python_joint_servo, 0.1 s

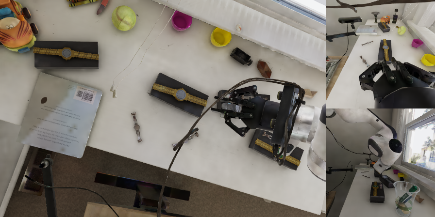R joints -3 4 -19 -127 56 101 47, 501 17 70, 8 83 -56, 99 -10 0, 29. Camera 388 282 709, 11 -19 -98, 19 -96 21
arm.servo_j([-0.048, 0.069, -0.335, -2.215, 0.977, 1.759, 0.822])
arm.gripper.move(0.029)

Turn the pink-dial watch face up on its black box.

arm.servo_j([-0.043, 0.066, -0.336, -2.219, 0.978, 1.765, 0.824])
arm.gripper.move(0.028)
